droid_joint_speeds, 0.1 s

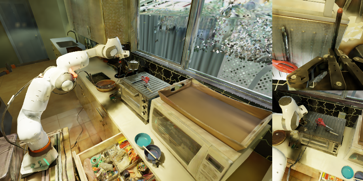R joints 9 30 15 -59 -10 109 6, 745 247 319, 32 9 -94, -27 96 0, 7. Camera 301 -810 822, 40 76 -52, 89 -46 0

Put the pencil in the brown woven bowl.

[0.00, -0.01, 0.00, -0.03, 0.00, 0.01, 0.00, 1.00]
